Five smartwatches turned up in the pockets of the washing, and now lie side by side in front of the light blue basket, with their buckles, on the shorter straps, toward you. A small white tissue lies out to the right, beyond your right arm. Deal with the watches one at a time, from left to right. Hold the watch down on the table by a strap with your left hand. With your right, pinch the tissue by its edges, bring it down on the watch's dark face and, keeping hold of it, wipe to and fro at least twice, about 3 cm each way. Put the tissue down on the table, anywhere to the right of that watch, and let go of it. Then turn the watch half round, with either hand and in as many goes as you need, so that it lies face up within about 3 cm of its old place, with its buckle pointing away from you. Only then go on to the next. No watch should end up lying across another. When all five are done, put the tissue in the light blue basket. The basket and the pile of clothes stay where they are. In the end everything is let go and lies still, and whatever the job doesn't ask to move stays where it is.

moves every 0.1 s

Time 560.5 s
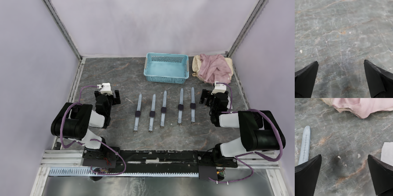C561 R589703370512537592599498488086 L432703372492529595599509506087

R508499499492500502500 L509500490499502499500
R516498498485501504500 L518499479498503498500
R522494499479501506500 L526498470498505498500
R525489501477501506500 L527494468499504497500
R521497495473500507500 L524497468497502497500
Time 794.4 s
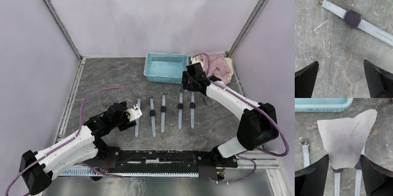C561 R551683377501573568600505493058 L458696332532571562538551423086

R481502528499503497500
R485505532499502497500
R488507534499502497500
R490508535499502497500
R492509537499502496500
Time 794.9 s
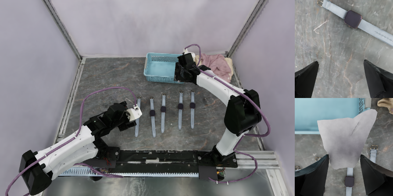C561 R543681392501571570600506493058 L458696332532571562538551423086

R493510538499501496500
R495510537499501496500
R496512538499500496500
R497512539499500495500
R497512538499499495500
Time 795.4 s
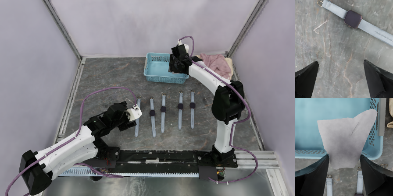C561 R536680408500569573600507493058 L458696332532571562538551423086

R500518535496500495500
R504523531494500495500
R507529529492500495500
R508535526490500495500
R508543519489499495500
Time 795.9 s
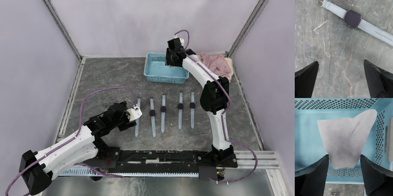C561 R533684423502569573599506492058 L458696332532571562538551423086

R507548513488498496500
R508554504487498496500
R508554501488498497500
R509553498489498498500
R508552498490498499500
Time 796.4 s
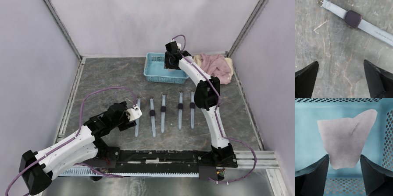C561 R533698425502576565600504492058 L458696332532571562538551423086

R508546499492498499500
R508544499494499499500
R507539500496499499500
R507535500497499499500
R506527501
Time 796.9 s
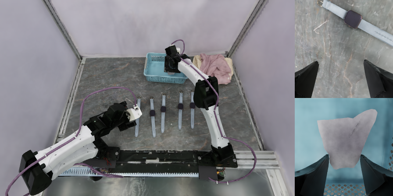C561 R533706425502578562600503492058 L458696332532571562538551423086

R506522501
R507520501498499499528
R507520500497499499528
R508520499497499499522
R508520499496499499500
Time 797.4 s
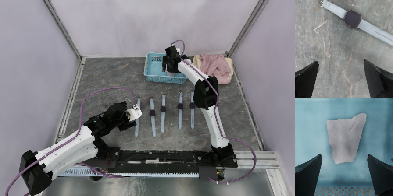C561 R533708425502578563600504492085 L458696332532571562538551423086

R507519498496499498500
R506514499497499498500
R502507499
R499482495502499500500
R498460492505500500500
